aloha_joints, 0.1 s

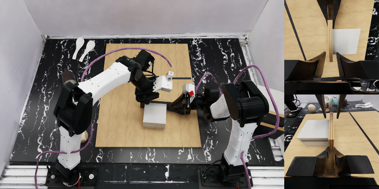R joints 11 114 32 55 -74 -25, 303 -100 34, 9 99 -12, 100 -9 0, 13. L joints -38 114 95 -53 27 54, 311 0 98, -5 -53 -85, -100 9 0, 41. Camera -185 28 953, 51 0 -86, 0 -100 0
[-0.662, 1.992, 1.650, -0.920, 0.464, 0.937, 0.45, 0.184, 1.995, 0.558, 0.954, -1.300, -0.441, 0.14]

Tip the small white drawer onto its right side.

[-0.668, 2.016, 1.644, -0.903, 0.446, 0.927, 0.44, 0.184, 1.995, 0.558, 0.954, -1.300, -0.441, 0.00]
